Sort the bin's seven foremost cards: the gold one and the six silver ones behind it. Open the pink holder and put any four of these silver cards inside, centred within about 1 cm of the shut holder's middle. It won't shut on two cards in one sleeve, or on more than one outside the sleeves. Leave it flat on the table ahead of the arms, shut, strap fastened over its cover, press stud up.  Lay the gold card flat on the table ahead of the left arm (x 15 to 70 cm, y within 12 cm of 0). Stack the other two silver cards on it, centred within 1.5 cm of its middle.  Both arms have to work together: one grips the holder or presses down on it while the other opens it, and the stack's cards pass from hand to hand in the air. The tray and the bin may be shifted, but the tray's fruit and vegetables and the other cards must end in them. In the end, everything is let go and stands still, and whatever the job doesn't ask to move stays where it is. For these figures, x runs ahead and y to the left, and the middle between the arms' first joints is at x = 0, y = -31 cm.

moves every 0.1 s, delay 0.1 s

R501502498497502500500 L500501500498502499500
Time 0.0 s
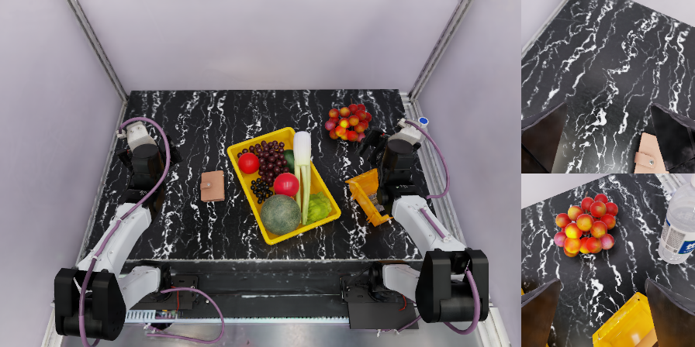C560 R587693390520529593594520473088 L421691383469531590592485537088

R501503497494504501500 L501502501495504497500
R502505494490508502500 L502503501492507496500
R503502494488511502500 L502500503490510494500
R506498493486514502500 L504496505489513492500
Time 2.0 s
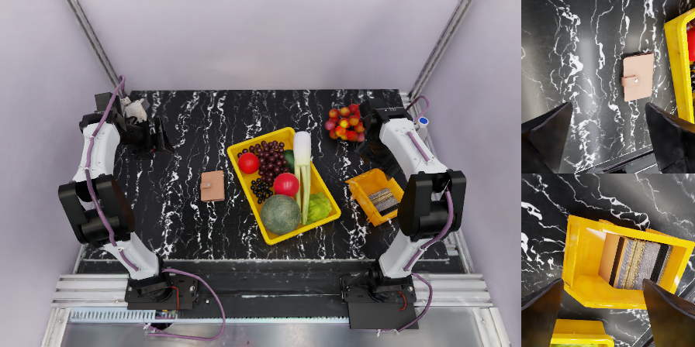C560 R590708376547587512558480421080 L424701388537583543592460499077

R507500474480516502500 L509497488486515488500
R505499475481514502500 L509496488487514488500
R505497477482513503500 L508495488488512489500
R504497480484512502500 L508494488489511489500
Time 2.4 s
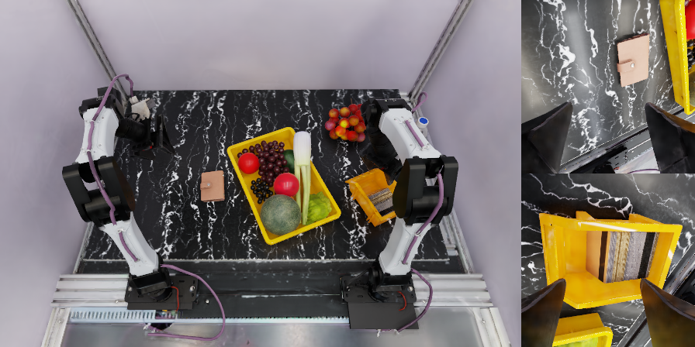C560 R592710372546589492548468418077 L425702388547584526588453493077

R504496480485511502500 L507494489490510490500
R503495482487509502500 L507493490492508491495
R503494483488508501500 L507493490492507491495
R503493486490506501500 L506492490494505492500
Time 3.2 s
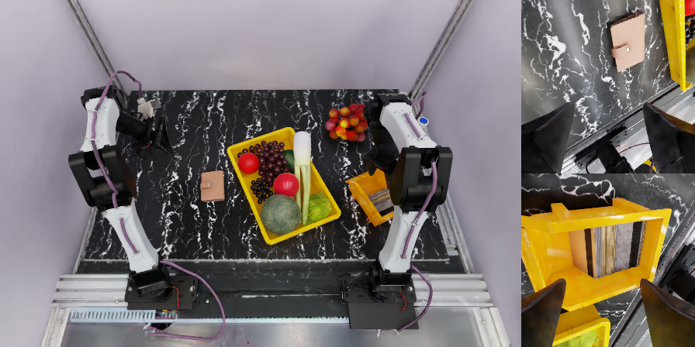C560 R592712369541588474540458419077 L425703386554583510584447489072

R503491491496502499500 L504493497499500495500
R503493492496502499500 L503495499500500497500
R503496492496502500500 L502498500
R502497495
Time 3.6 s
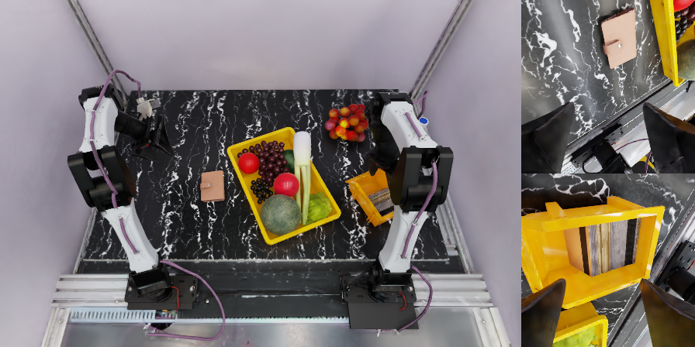C560 R593710367540587472538456419077 L426701385558581510582443489072

R501499497
hold
hold
hold
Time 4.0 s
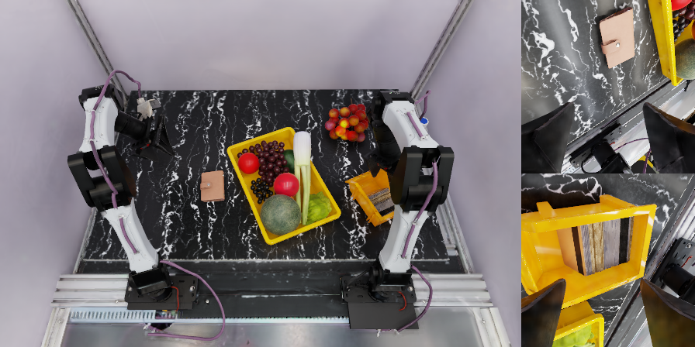C560 R593709366540586469537454419077 L427701385558581510581442489072

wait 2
R499509501
R499517502
R498527502
R498536502
R498539502501499500505
R498539504502499500505
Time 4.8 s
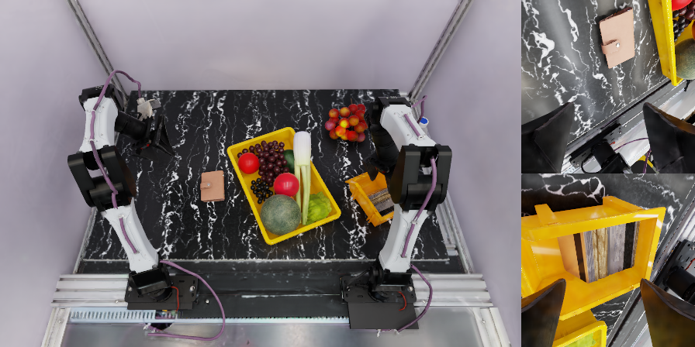C560 R593715365540586468537453420077 L427701385558581509581442489072

R499530502503499500500
R501522501503499500500
R502515497503499500500
R503511494
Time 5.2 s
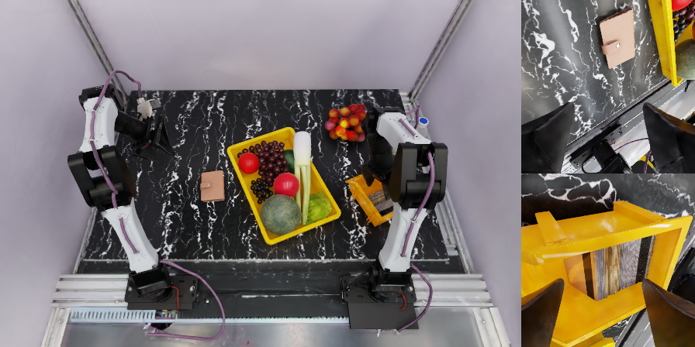C560 R593723365540586468537453420081 L427701385558581510581443489072

R505508492
R506504492503499500500
R506500496505499500500
R504496500505498500500
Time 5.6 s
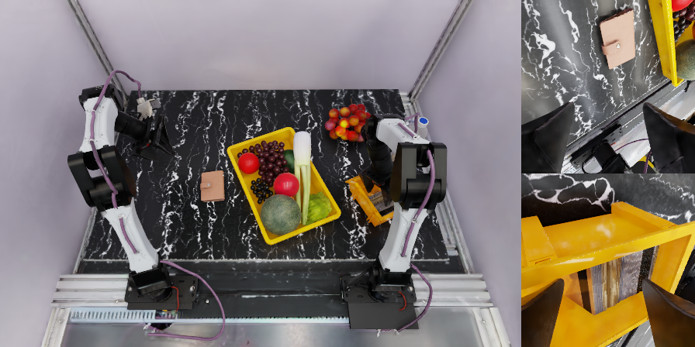C560 R594728362540585465537451421081 L427701385558581510581443489072

R503494502505498499500
R502494502504498499500
R502495501504498499500
R502494501504498499500
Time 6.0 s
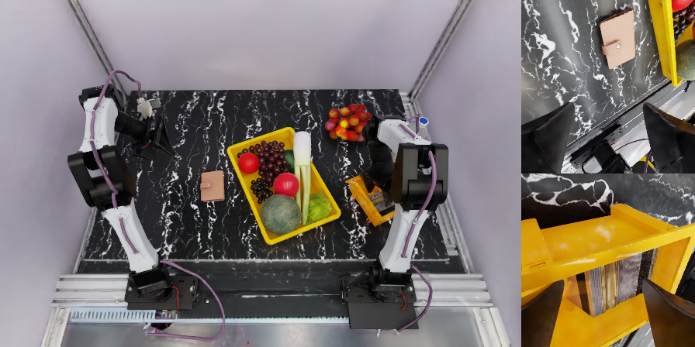C560 R594728362540586467536452420081 L427701385558581510581443489072

R502495501503498499500
R502496501
R502499500
R502501499
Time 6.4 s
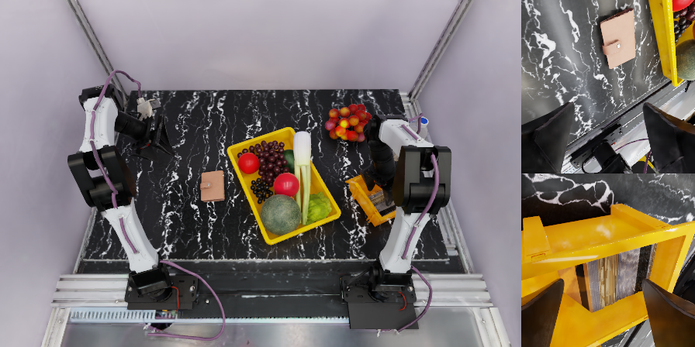C560 R594726362540587470537455419081 L427701385558581510581443489072

R502501499
hold
hold
hold
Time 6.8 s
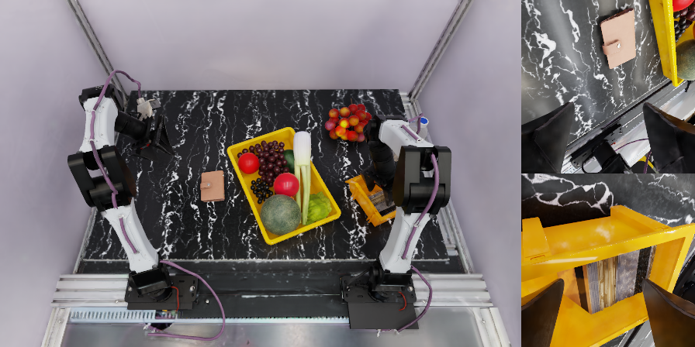C560 R595726362541586470538454419081 L426701385558581510581443489072

hold
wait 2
R498502499502500501500
R497503497503500502500
R497502498503500502500
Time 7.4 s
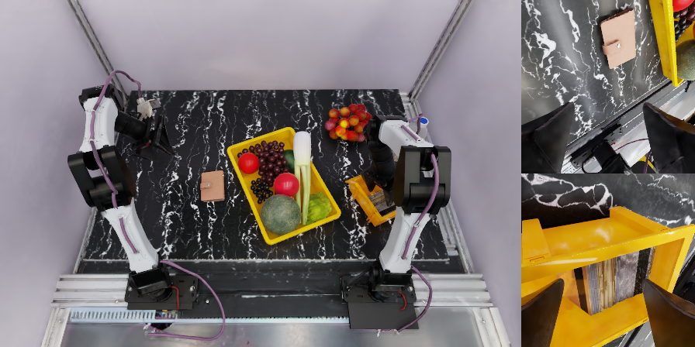C560 R595727361541586470538454419081 L426701385558581510581443489072

R497499501504500502500
R497499502502500502490
R497500501501500502490
R497499502501500502493
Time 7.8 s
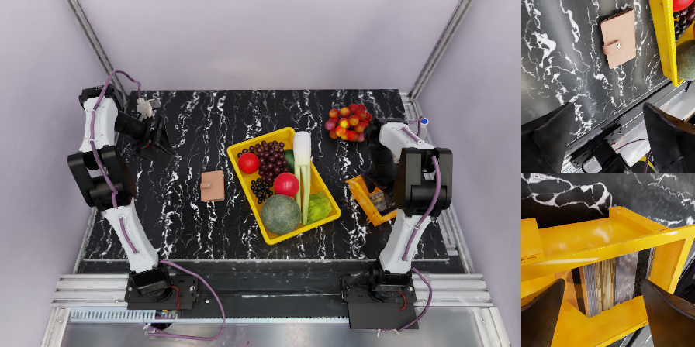C560 R595727361541587472538456419076 L426701385558581510581443489072

R497499500
R497499499
R497499499
R497498499500500502490
R497499499500501502490
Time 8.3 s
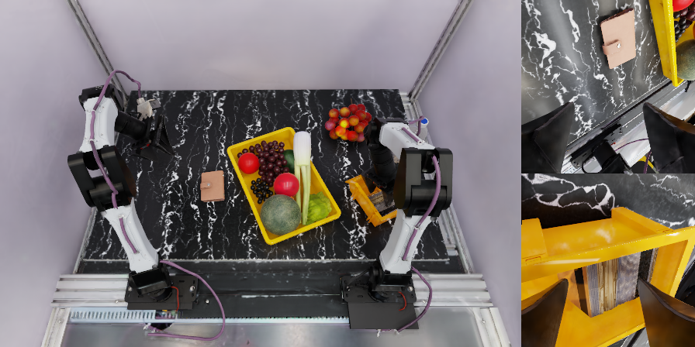C560 R595727361541587473538457418071 L426701385558581510581443489072

R498499499500501501492
hold
hold
hold
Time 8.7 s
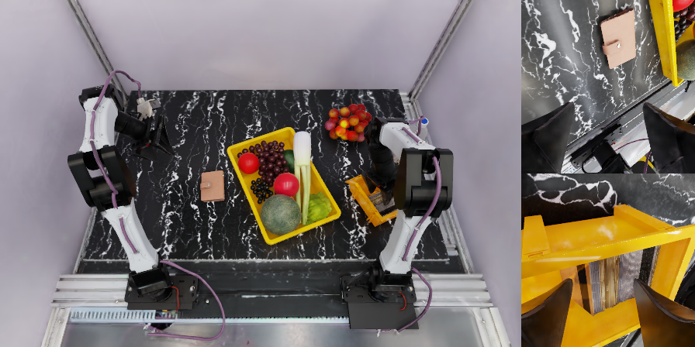C560 R594727362540588473539458418063 L426701385558581510581443489072

R500500499499500500489
R500500499499500500489
R500499499499500500492
hold
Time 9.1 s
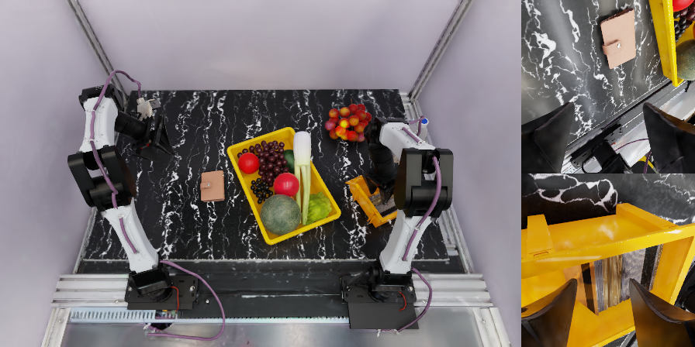C560 R594727362539588473539458418053 L426701385558581510581443489072

hold
hold
R501498499499500499491
R500497500499500499491
R500495501499500499486
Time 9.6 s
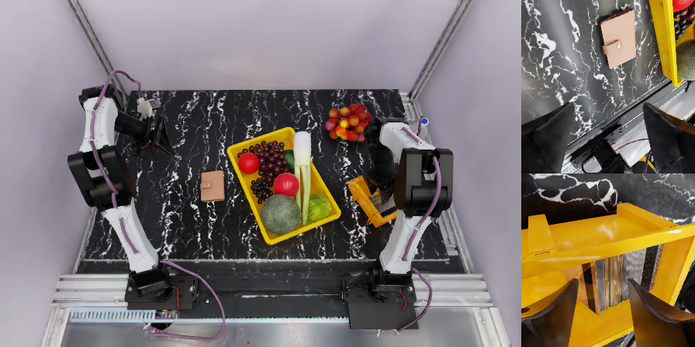C560 R594727361539588473539458418048 L426701385558581510581443489072

R500495502500500499491
R500495503500500499486
R499496503500500499491
R499497505501500499484
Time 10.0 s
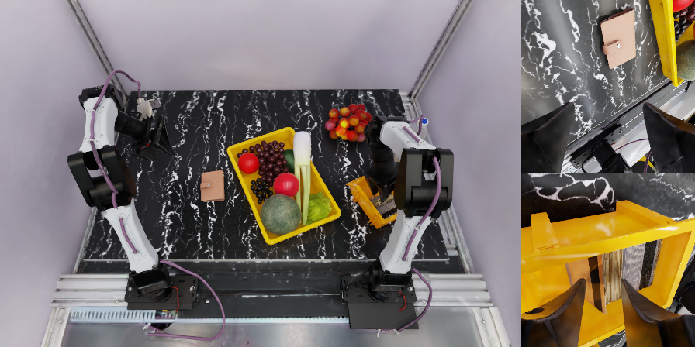C560 R594725361539588472539457418033 L426701385558581510581443489072

R498500506501500499489
R499501506501500499482
R499502505500500499488
R499502504500500499492
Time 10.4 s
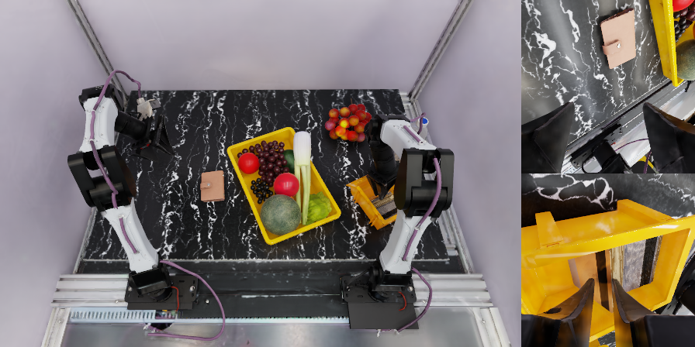C560 R594724362539588473538458418015 L426701385558581510581443489072

R500504502
R500504501
R500504501
R500504501
R498504504500500500500
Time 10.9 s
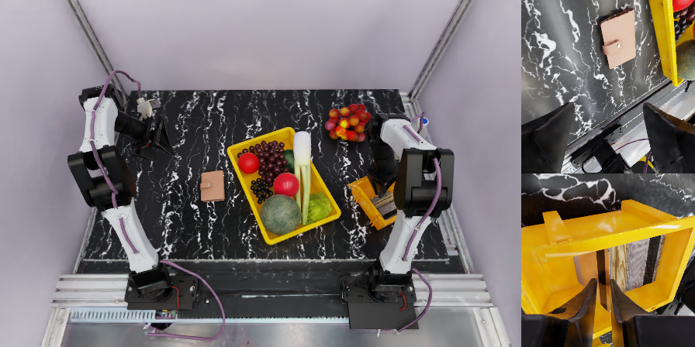C560 R594724363539588473538458418012 L426701385558581510581443489072

R497503507502500501500
R497502509503500501494
R496500510504500502495
R495500512507500503495
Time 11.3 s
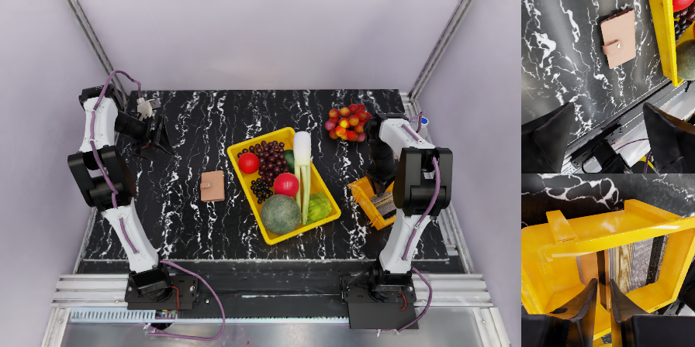C560 R593724364539588474538458417009 L426701385558581510581443489072

R495501511509500504500
R495501512512500506493
R495500512514500507494
R495498510515499507500
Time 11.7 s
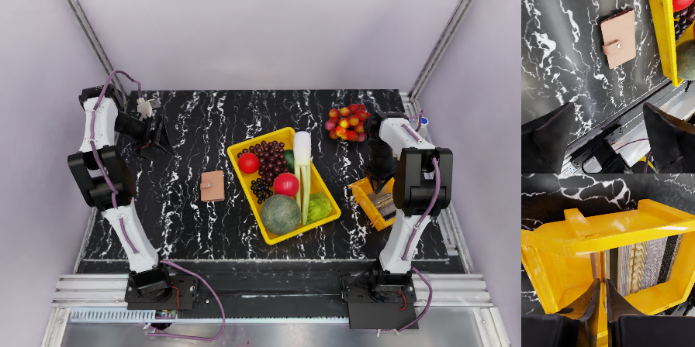C560 R592725366537590478539464415003 L426701385558581510581443489072

R496497508514499506500
R497497510515499507500
R498497512516499507500
R499497513517499508500
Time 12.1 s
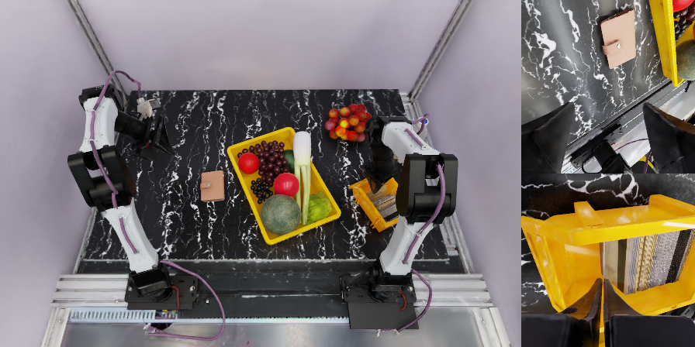C560 R591724366533593486540473413001 L426701385558581510581443489072

R499496515518499507500
R499496516518499507500
R498496517517498506500
R498497516515498505500
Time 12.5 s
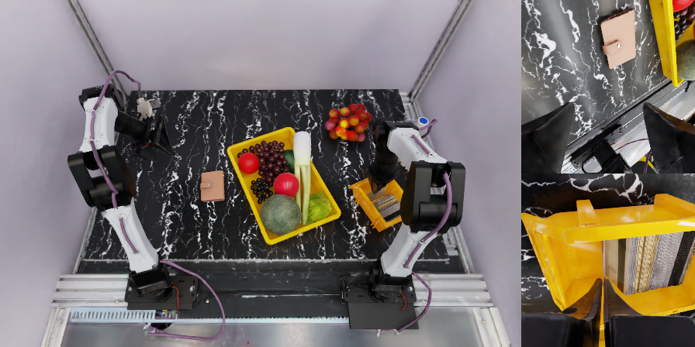C560 R591724365528596493541482410001 L426701385558581510581443489072

R499497516512498504500
R499498515510499503500
R499497514509499503500
R499497513509499503500
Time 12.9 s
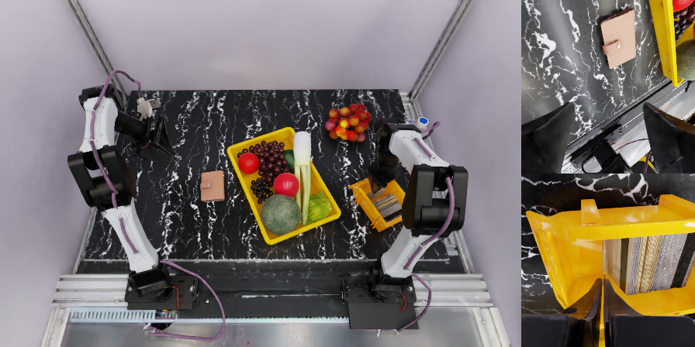C560 R590724366527596496541484410001 L426701385558581510581443489072

R499497512508499502500
R500497510507499501500
R501498508505499500500
R501501504
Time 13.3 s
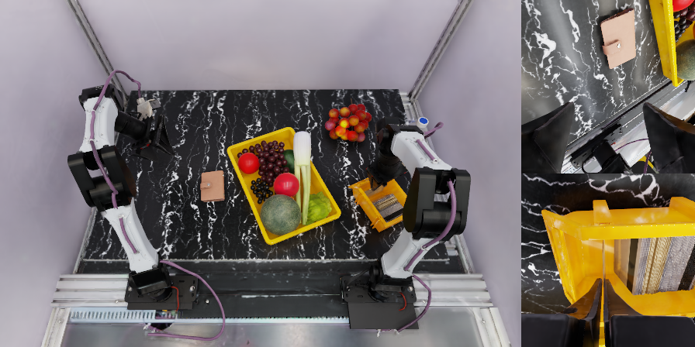C560 R590723368525597502542491410001 L426701385558581510581443489072

R501502501
hold
hold
hold
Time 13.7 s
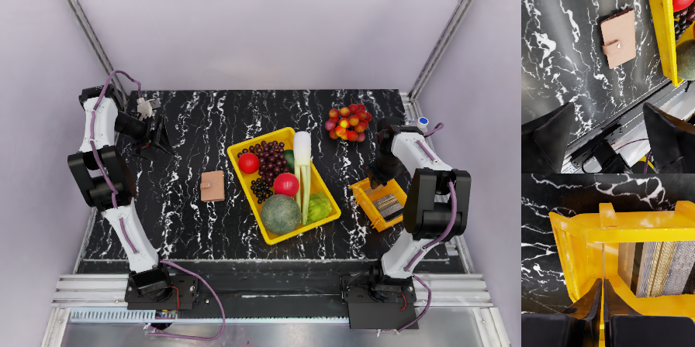C560 R590723369525597504543493410001 L426701385558581510581443489072

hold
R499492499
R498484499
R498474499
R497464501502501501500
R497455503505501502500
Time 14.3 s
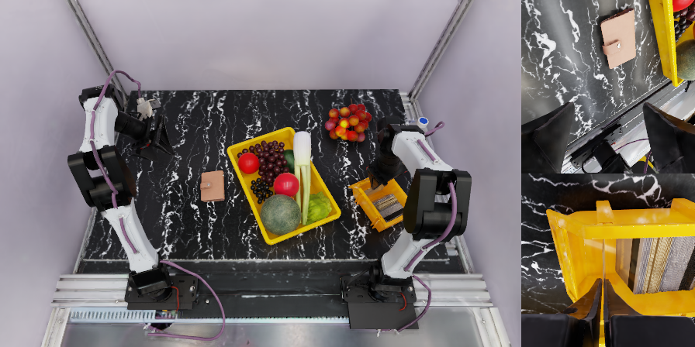C560 R590721369525597503543492410001 L426701385558581510581443489072

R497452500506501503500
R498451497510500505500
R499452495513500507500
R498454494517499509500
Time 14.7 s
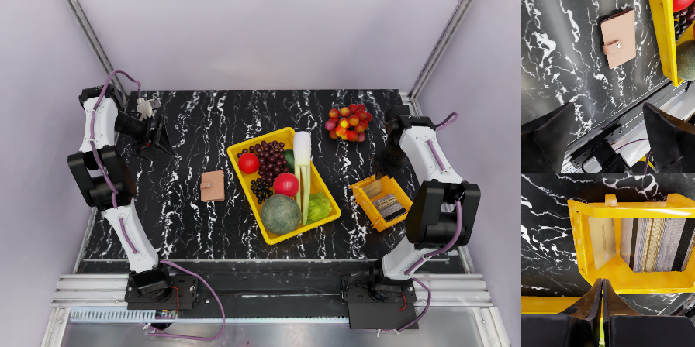C560 R590709369523597512542501409000 L426701385558581510581443489072

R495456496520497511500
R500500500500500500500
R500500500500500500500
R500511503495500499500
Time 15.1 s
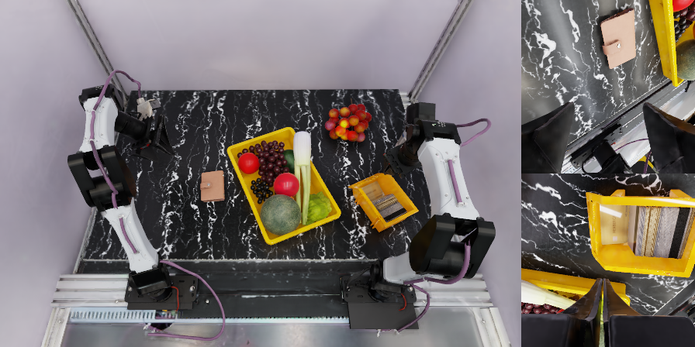C560 R591697367517595526541517410000 L426701385558581510581443489072

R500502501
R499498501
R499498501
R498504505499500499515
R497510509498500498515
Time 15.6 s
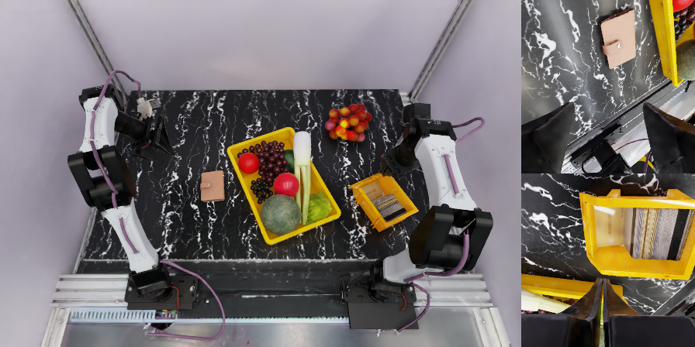C560 R591700367517596523541514410000 L426701385558581510581443489072

R496520514495500497538
R495530520493500496526
R495538525491500496540
R495540527491501495529
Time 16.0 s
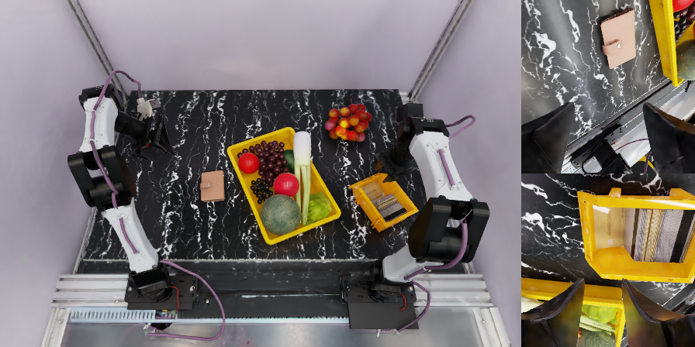C560 R589705369518597517543508410041 L426701385558581510581443489072

R498535525495501495530
R499529523498501495513
R501523520502502496507
R502523515502502496500
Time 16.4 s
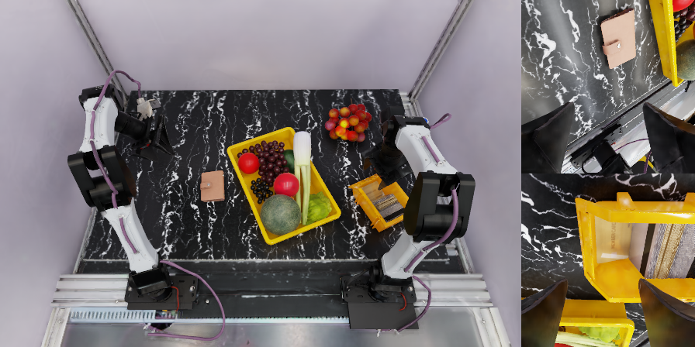C560 R588716373520598509544500410074 L426701385558581510581443489072

R502528510501502497500
R501532505499501497500
R501534504
R501533505
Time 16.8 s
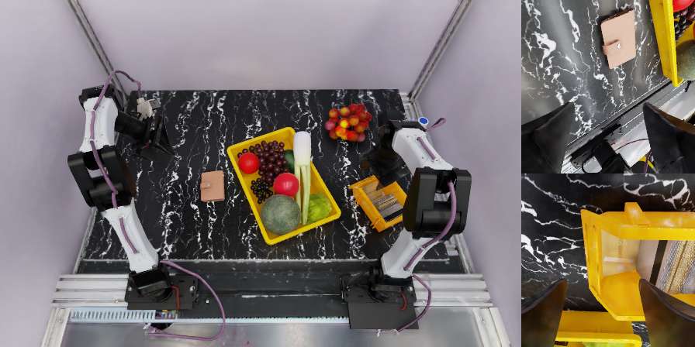C560 R588722375521597511544501410074 L426701385558581510581443489072

R501530506
R501528506
R501521506
R501515504
